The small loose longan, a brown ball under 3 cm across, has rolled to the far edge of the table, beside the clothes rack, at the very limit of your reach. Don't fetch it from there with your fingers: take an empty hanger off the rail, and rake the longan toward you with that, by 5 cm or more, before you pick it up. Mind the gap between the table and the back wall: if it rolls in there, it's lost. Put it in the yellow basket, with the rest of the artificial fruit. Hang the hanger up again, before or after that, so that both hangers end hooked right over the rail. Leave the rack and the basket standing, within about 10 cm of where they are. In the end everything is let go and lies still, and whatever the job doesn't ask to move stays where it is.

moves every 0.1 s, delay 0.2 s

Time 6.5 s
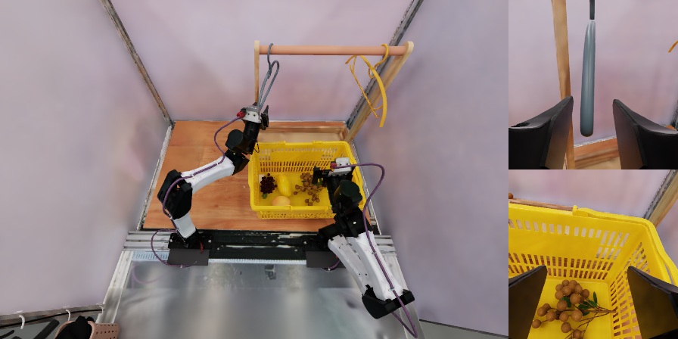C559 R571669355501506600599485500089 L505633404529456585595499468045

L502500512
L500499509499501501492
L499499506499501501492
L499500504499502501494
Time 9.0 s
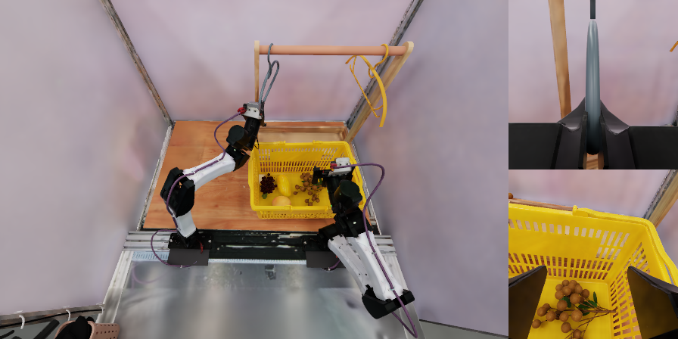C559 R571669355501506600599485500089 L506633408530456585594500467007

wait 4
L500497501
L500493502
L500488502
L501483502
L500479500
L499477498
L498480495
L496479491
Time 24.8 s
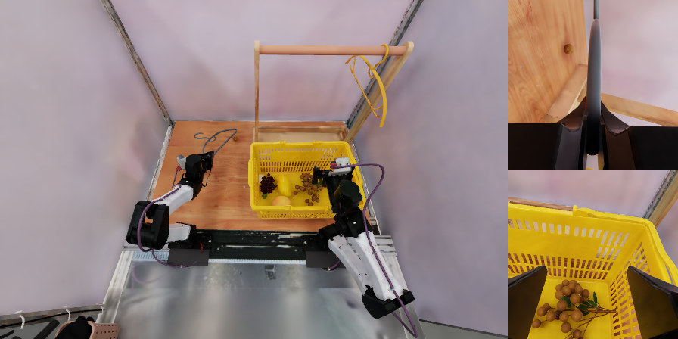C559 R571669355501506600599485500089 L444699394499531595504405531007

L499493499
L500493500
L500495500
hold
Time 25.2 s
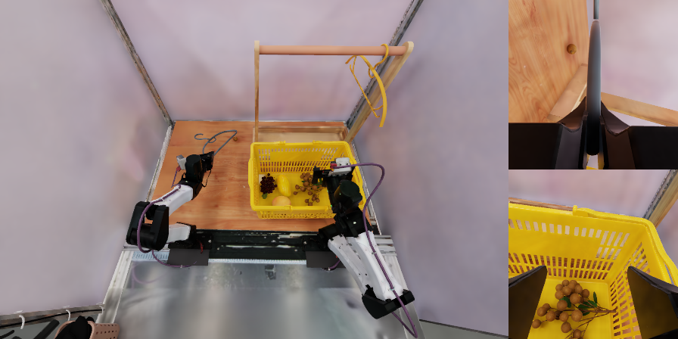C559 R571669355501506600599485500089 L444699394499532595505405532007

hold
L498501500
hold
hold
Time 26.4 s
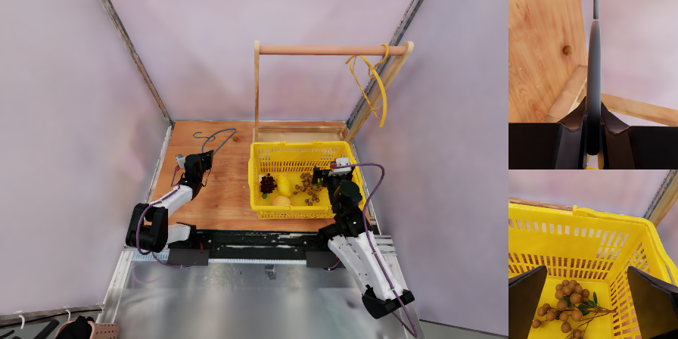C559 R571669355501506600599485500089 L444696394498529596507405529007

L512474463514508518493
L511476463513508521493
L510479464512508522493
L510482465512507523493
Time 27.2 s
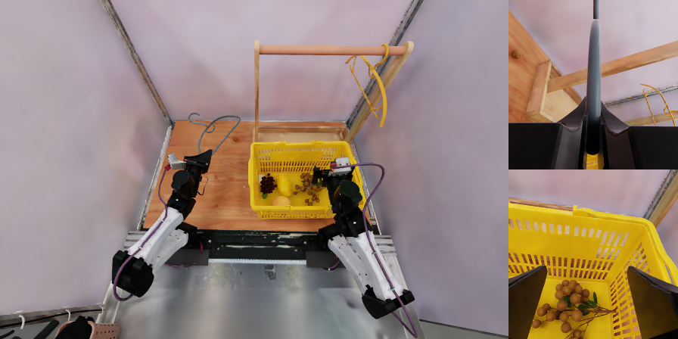C559 R571669355501506600599485500089 L450668373509491599536407488007

L523486481510507526493
L528479488511506526493
L533473492513506526493
L538468499514505526493
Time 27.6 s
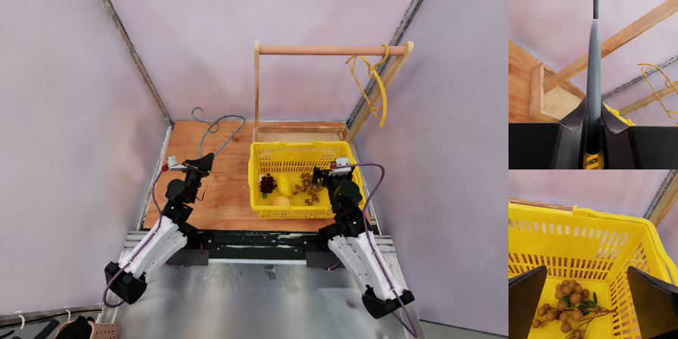C559 R571669355501506600599485500089 L455660364520480596552419473007

L541466505516504525493
L545464510517504525493
L547462512518504524493
L547458515519502523493
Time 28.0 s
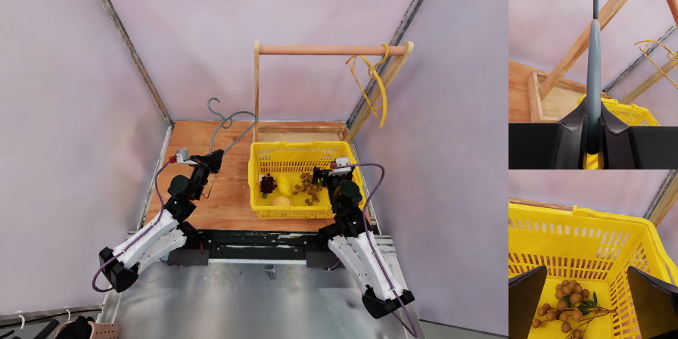C559 R571669355501506600599485500089 L467651363532476592567438460007

L548455517520501523493
L547455523520497522493
L545455529520493521493
L539461532518490517493
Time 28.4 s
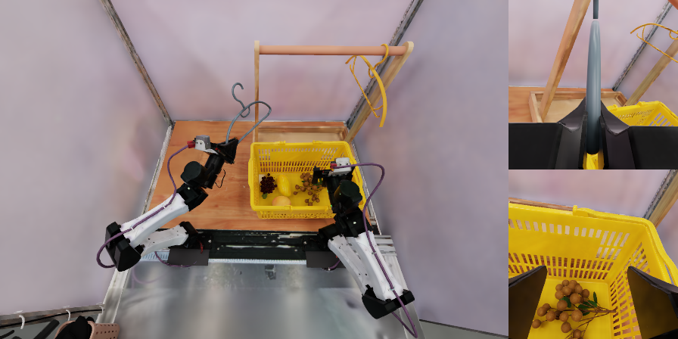C559 R571669355501506600599485500089 L482641369541472587578462451007

L531469533515488514493
L523475529513488511493
L513481518510491507493
L511483514509492505493
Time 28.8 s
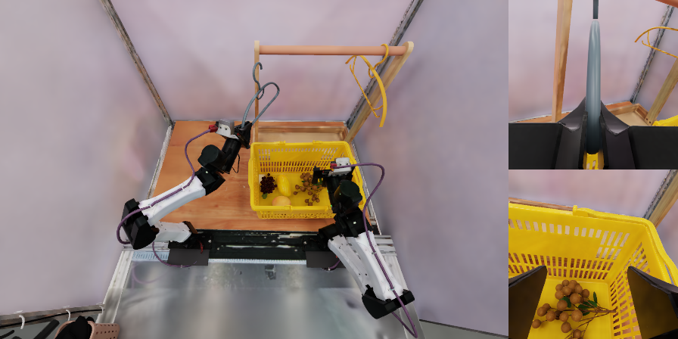C559 R571669355501506600599485500089 L494631380539466586587484454007

L511485512508494504493
L514485514507494504493
L515489513506495504493
L513494510505497504493
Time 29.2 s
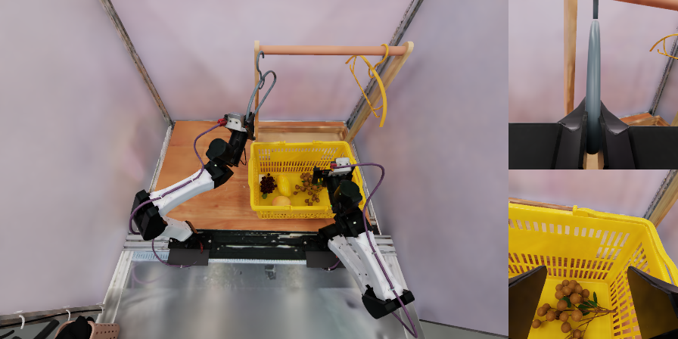C559 R571669355501506600599485500089 L497626386532461586592492462007

L512495508504498503493
L509496504503499502493
L510496504503499501493
L510497505503499501493
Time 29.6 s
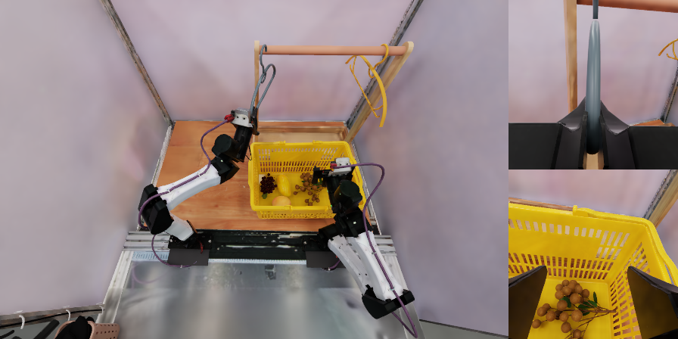C559 R571669355501506600599485500089 L499624389529459586594497467007

L512497506503500502493
L513498506502500502493
L511499504
L509500502
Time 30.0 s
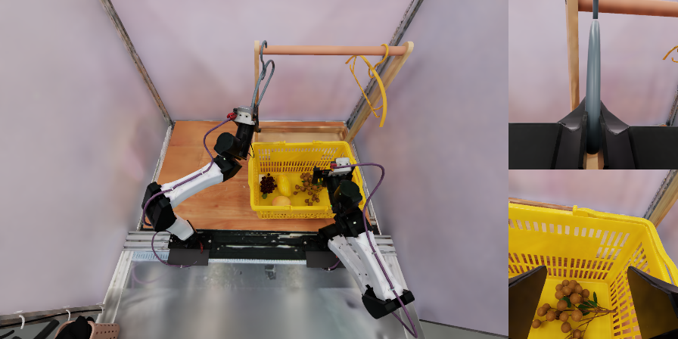C559 R571669355501506600599485500089 L500622391527457586595498470007

L508502500
L509503500
L509503500
L509503500
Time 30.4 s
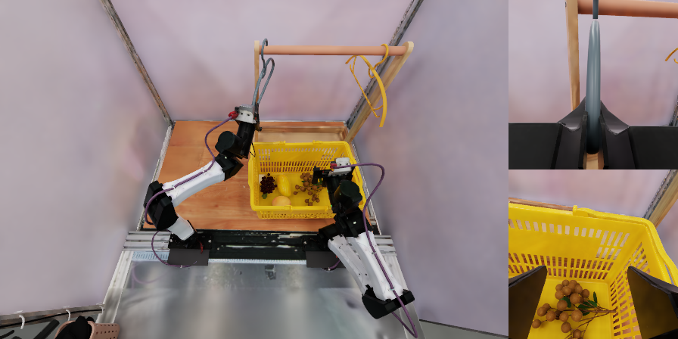C559 R571669355501506600599485500089 L500621392526457586596499471007

L508502500
L507501499
L504499499
L503498498
L502498499
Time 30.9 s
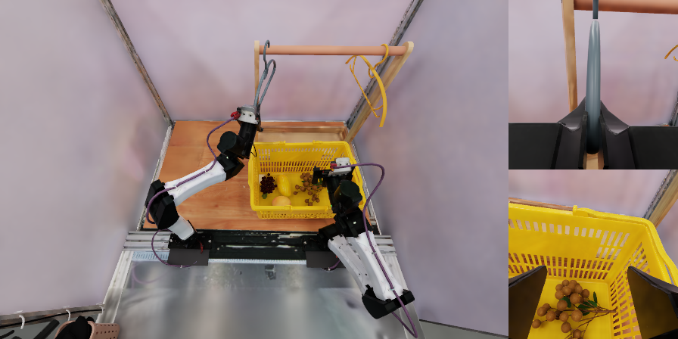C559 R571669355501506600599485500089 L502622392527457586595500470007

hold
hold
hold
hold
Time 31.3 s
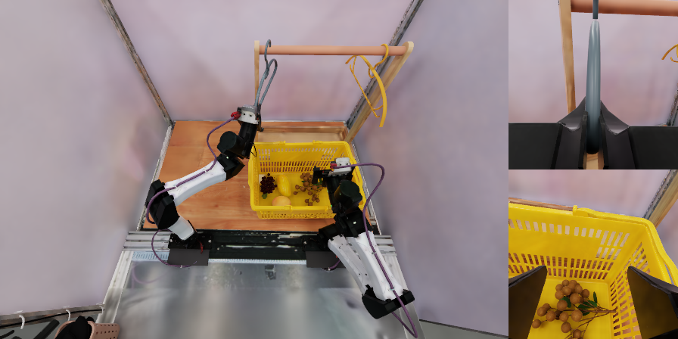C559 R571669355501506600599485500089 L502622392528456586595500469007

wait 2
L502500507
L504500513
L508500524
L510502532
L509505537
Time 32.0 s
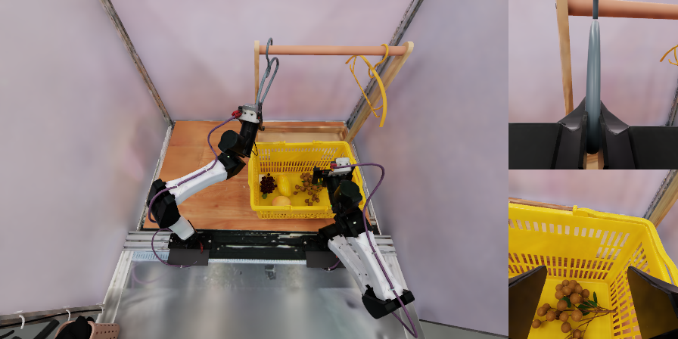C559 R571669355501506600599485500089 L504621393528455585595500468007

L508508537
L507514530
L506518524498501502493
L504522517
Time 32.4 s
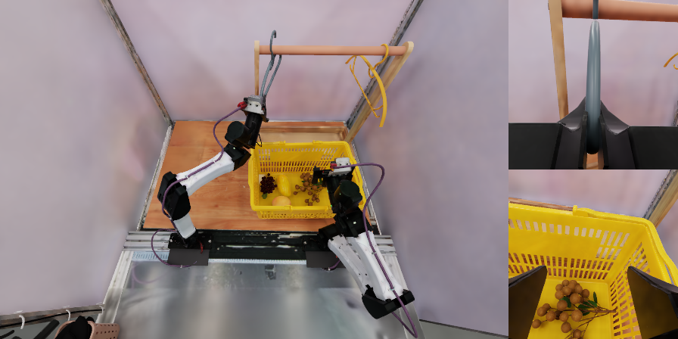C559 R571669355501506600599485500089 L507620403527454585595500469007

L501520513
L499516510
L497518508
L496521508
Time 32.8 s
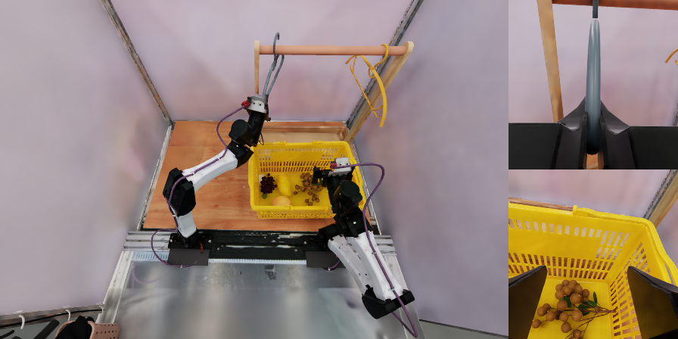C559 R571669355501506600599485500089 L510624406529455584595501468007

L496524507497499501493
L496524507497499501493
L497524506497499501493
L497524506497499501493
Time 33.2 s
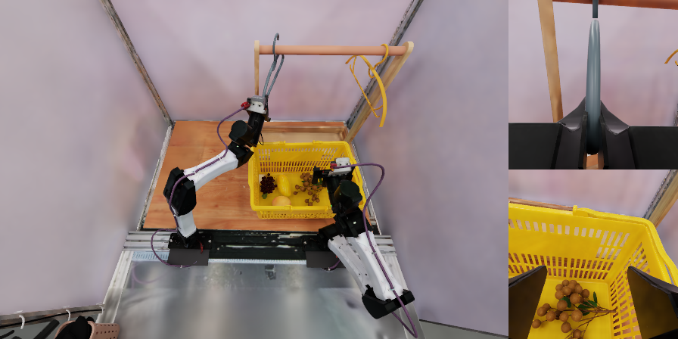C559 R571669355501506600599485500089 L510625407529454584595500467007

L497524505497499501493
L497523505497499501493
L497520506497499501493
L497518506497499501493
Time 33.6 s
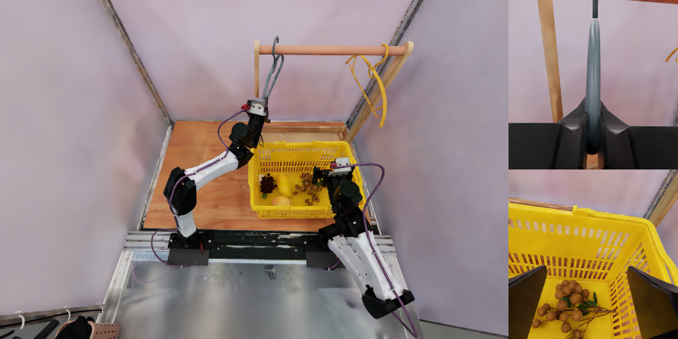C559 R571669355501506600599485500089 L509627407529454584595500467007

L497517506497499501493
L497517506497499502493
L497516505497499502493
L498512504497499501493
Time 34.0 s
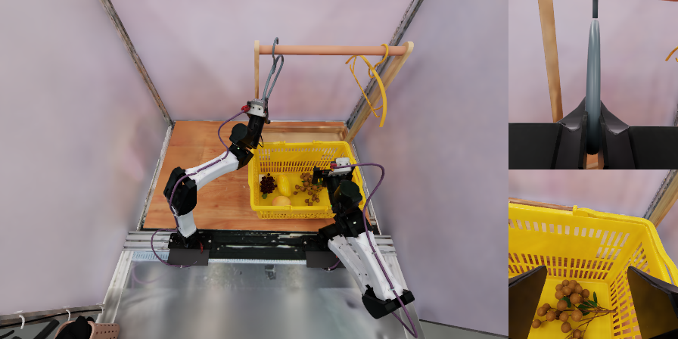C559 R571669355501506600599485500089 L509628407529454584595500467007

L499511503497499501493
L500511503496498501493
L500511502496498502493
L500510503496498502493
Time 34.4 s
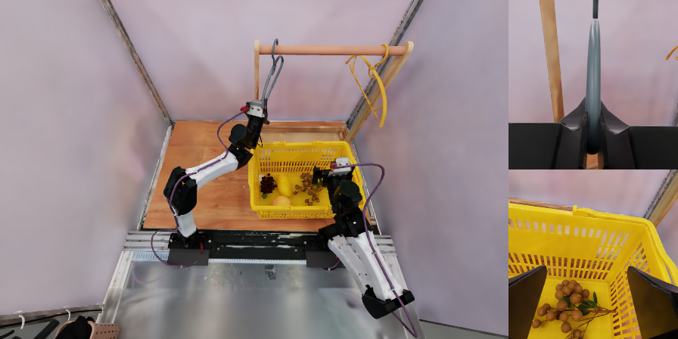C559 R571669355501506600599485500089 L509629407530453583594500467007

L500510503497498502493
L499510503497498502493
L499510503497498502493
L499510503497498502493
L500510503497498502493
L500510503497498502493
L499510503497498502493
L499504504496498502493
L499498504496498501493
L501496507496498501493
L501493509497498501493
L502490507
L503483502503501499493
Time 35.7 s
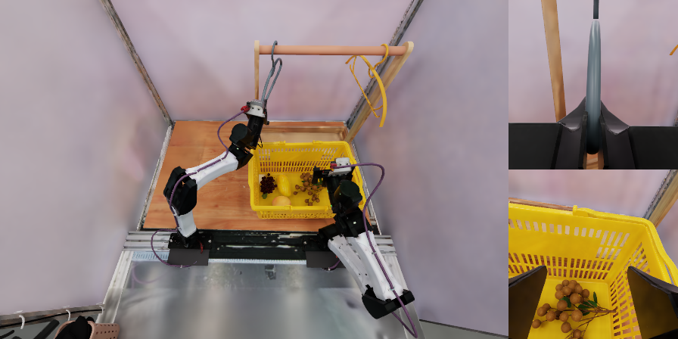C559 R571669355501506600599485500089 L509632409528457586595500469007

L502486500503502499493
L501489499503502499493
L501491499503502499493
L501493497503502499493
L500496496503502499493
L500495496503502499493
L501494496503502499493
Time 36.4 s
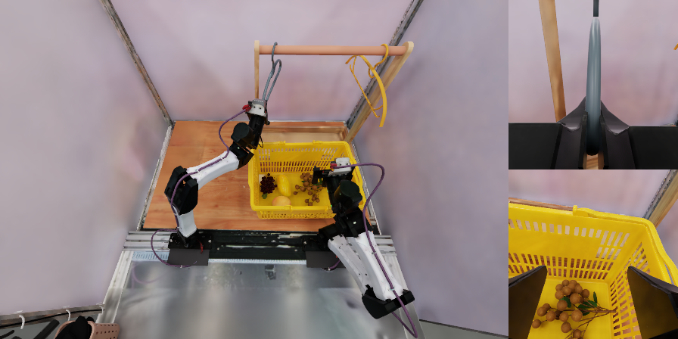C559 R571669355501506600599485500089 L509633410528459587595500469008

L501493497
L501493497
L501493497
L501493497
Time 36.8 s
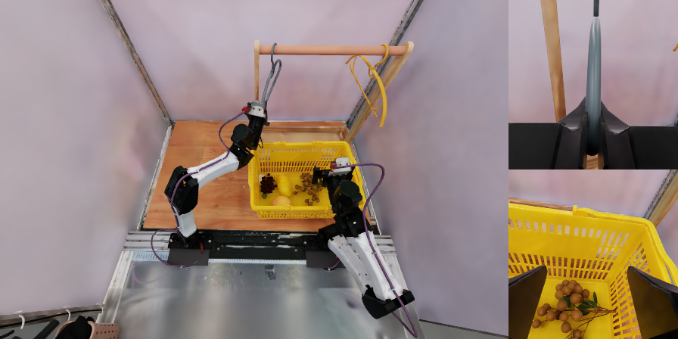C559 R571669355501506600599485500089 L509633409528458586595499469007

L501493497
L501494498
L501494498
L501494498
L501494498
L501494498
L501494498
L501494498502501500540
L500494498502501500540
L500494498502500500538
L498495499501499499506
L497495499
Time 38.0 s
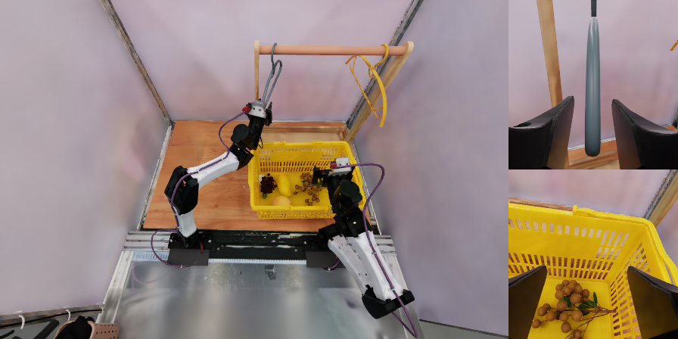C559 R571669355501506600599485500089 L510633409529457586595500468045

L497495499
L497495499
L497495499
L495495493
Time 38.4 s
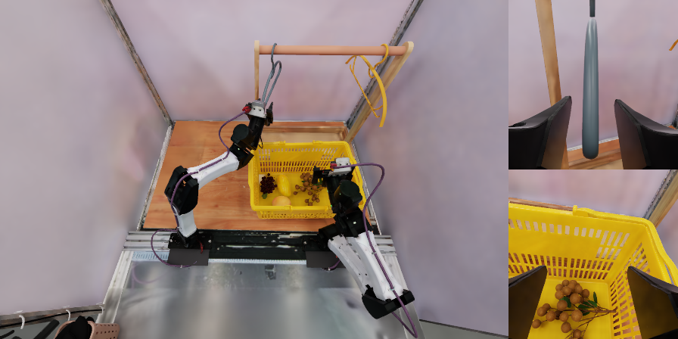C559 R571669355501506600599485500089 L510633409530457585595500467049

L493495487
L488495474
L484495461
L488494465
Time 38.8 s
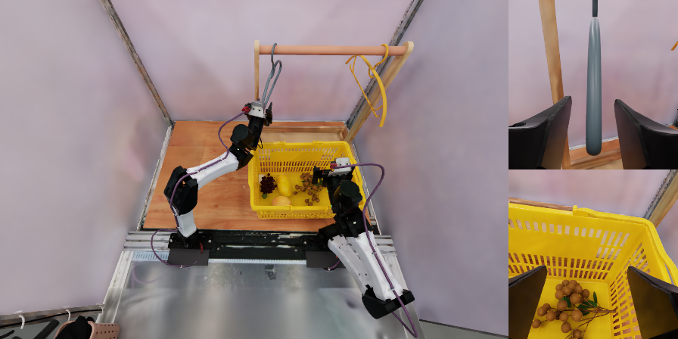C559 R571669355501506600599485500089 L508633408529458586595500469049

L487492462502500498500
L486495463
L489504470
L486505471497500501500
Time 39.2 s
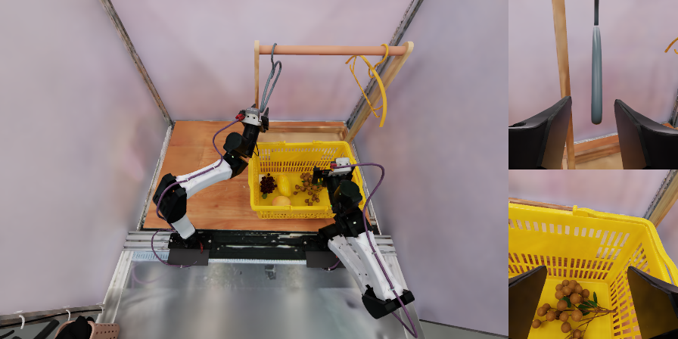C559 R571669355501506600599485500089 L504631397529457585595500468049

L481505473495500501500
L474517482488501505500
L471524490483502507500
L470533501477503510500
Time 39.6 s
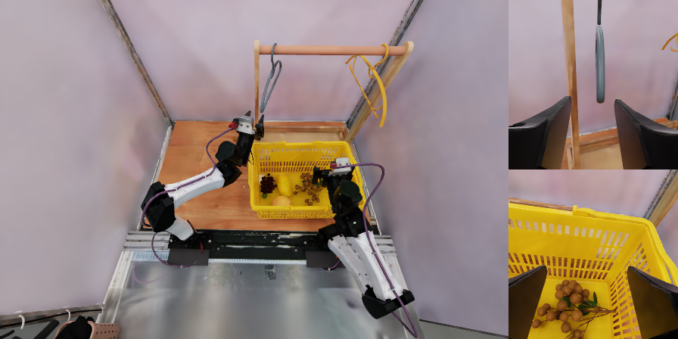C559 R571669355501506600599485500089 L499631388529458586595500468049

L470545508472505512500
L473555510469507514500
L476557508467509514500
L478554507468509512500
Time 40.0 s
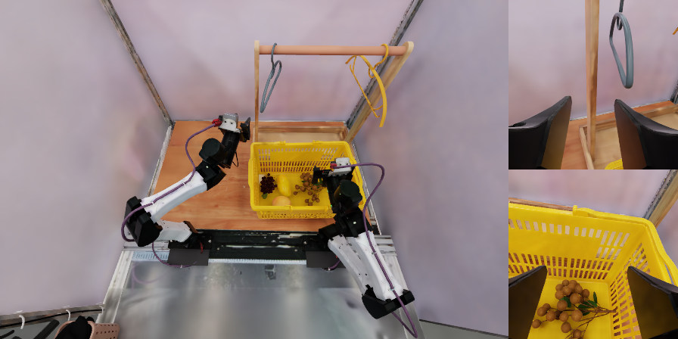C559 R571669355501506600599485500089 L486632386530472591595500469049

L478549507469509510500
L487538503476508507500
L491540505478507506500
L494541509479506505500
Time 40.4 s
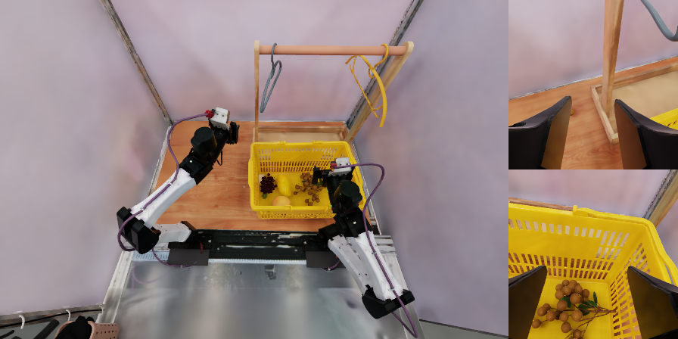C559 R571669355501506600599485500089 L475645390535502594594503465049

L492543514480504504500
L492546521481502504500
L495547522482501503500
L499545523484501503500
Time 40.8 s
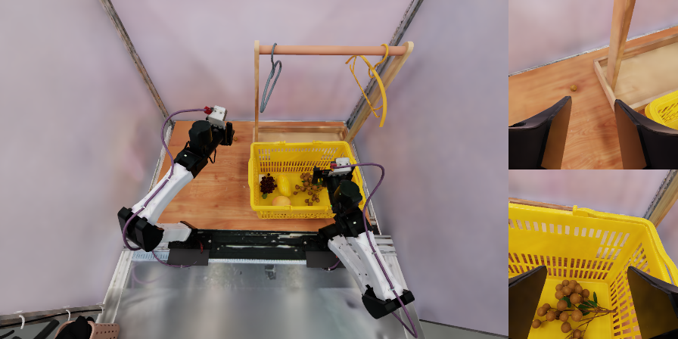C559 R571669355501506600599485500089 L470656393536521591593503462049

L500531518489501501500
L500529519491500500500
L500528521492499500500
L500533527491498500500
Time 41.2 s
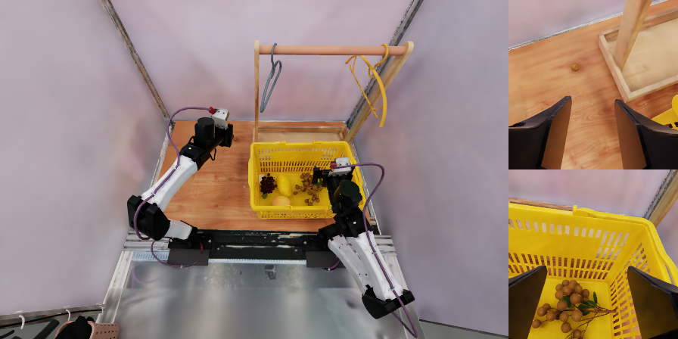C559 R571669355501506600599485500089 L468670398535537586592502462049

L501527524493499500500
L500527524493498500500
L500525525494498500500
L500529529493498500500
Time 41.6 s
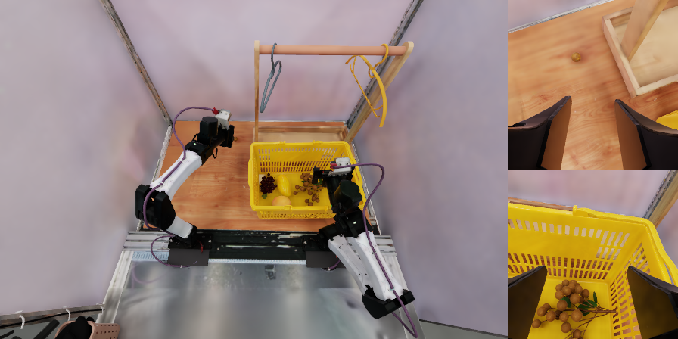C559 R571669355501506600599485500089 L467681404532546583593501463049

L500526525494498500500
L499529524493498500500
L499528525494498500500
L499531530493498501500
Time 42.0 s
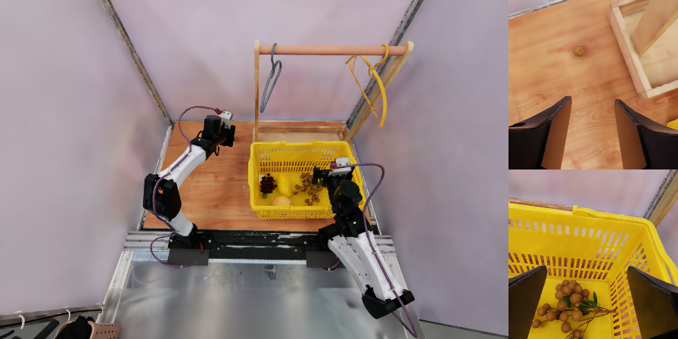C559 R571669355501506600599485500089 L467690410529553580594501465049

L499527524494498501500
L498531523493498501505
L498532522492498501505
L497533528492497501500
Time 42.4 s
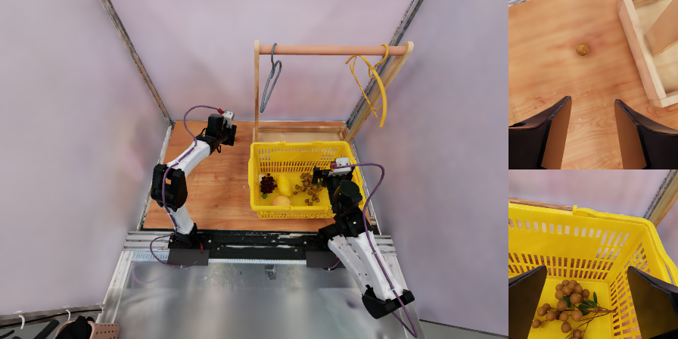C559 R571669355501506600599485500089 L466699416527558577594501467049

L497530523493498501500
L497531518492498502500
L497527514493498501500
L498522517494498501500
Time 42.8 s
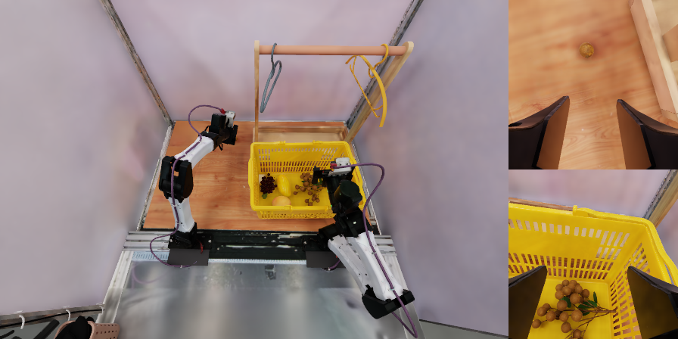C559 R571669355501506600599485500089 L465708423524564573595501468053

L497522515495498501500
L496521512495498501500
L497519510495498501500
L498513508496498500500
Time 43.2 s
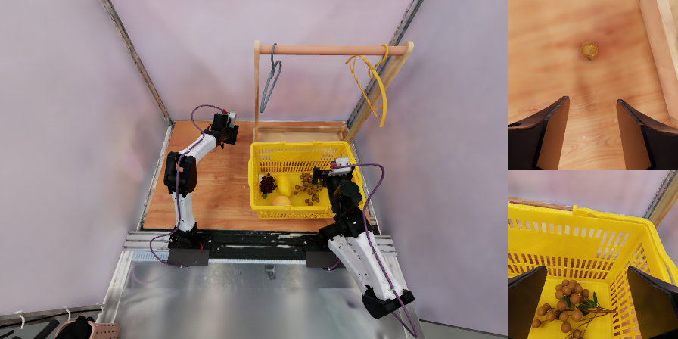C559 R571669355501506600599485500089 L465713427522568570595501469053

L498512508497498500500
L497512507497498500500
L496514508497498501500
L496516509496498501500
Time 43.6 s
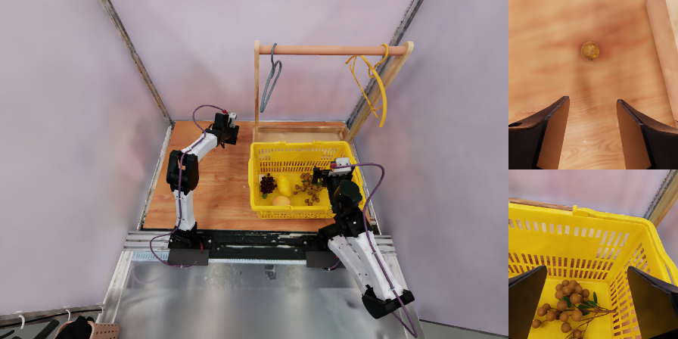C559 R571669355501506600599485500089 L465716428521569569595501470053

L496515508496498501500
L497512506497499500500
L497509504
L497507503
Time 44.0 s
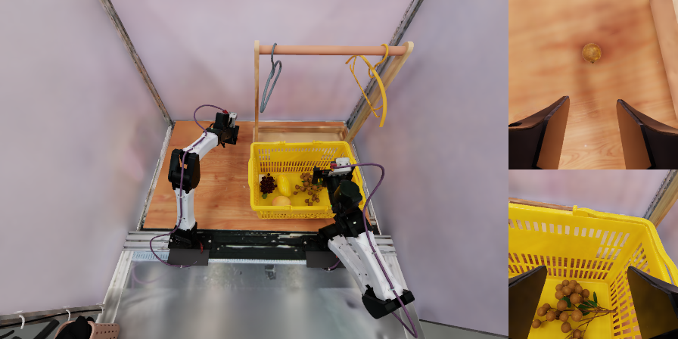C559 R571669355501506600599485500089 L465718430521571568595501470053

L498507503
L498507503
L499506503
L499505502
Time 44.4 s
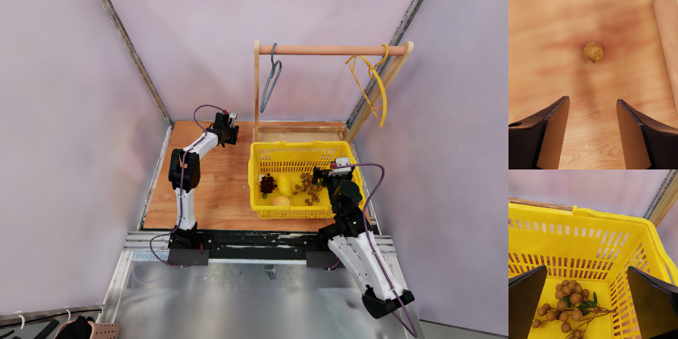C559 R571669355501506600599485500089 L464719430520571567596501470053

L500502501
hold
L501498500
hold
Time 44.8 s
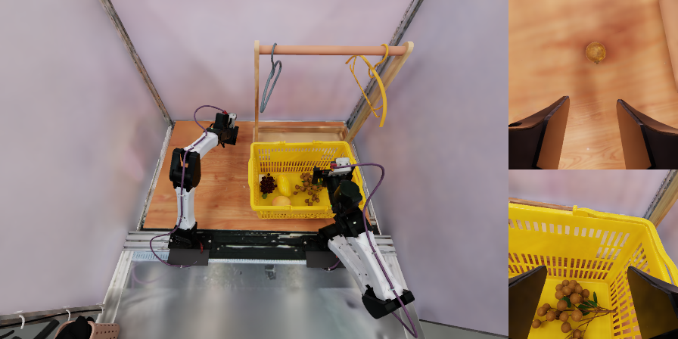C559 R571669355501506600599485500089 L464720430520572567596501471053

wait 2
L502504503
L503508507
L507517516
L509524522
L508520518
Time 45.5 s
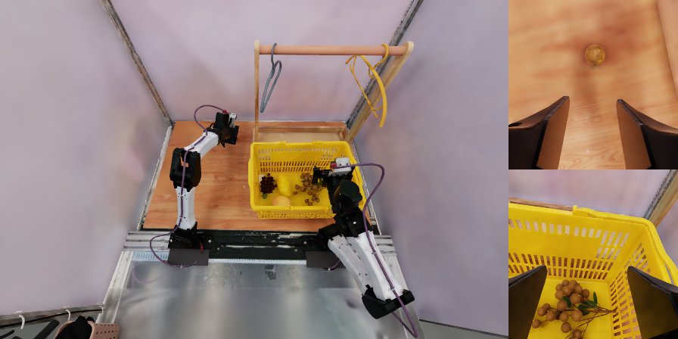C559 R571669355501506600599485500089 L464721432520572567596500471053

L508519517
L508513516
L509508519503500499500
L508510517
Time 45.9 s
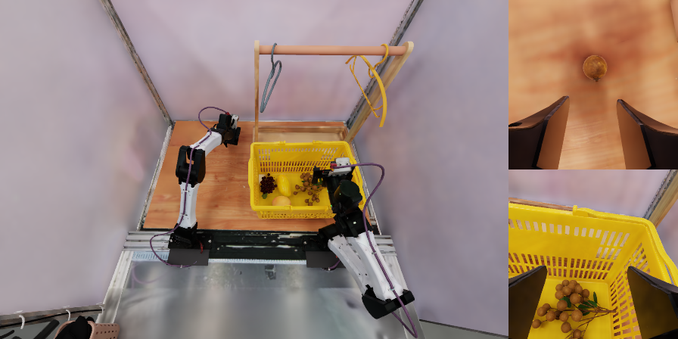C559 R571669355501506600599485500089 L466729436520574565596500471053

L507510513
L506508511
L506506510
L506504509
